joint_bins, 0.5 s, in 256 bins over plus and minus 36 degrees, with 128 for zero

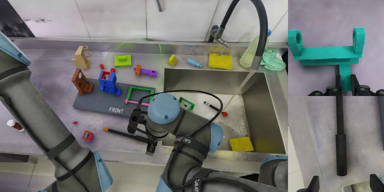R joints -22 -92 -135 -38 92 -11, 268 21 306, 2 11 -99, 98 -20 0, 80. L joints -46 -145 -56 -100 109 193, 514 735 270, -60 -10 -79, -36 92 16, 18. Camera 73 10 1020, 47 8 -88, 9 -100 -4

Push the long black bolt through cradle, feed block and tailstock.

128 128 128 128 128 128 234 128 130 130 124 128 128 0
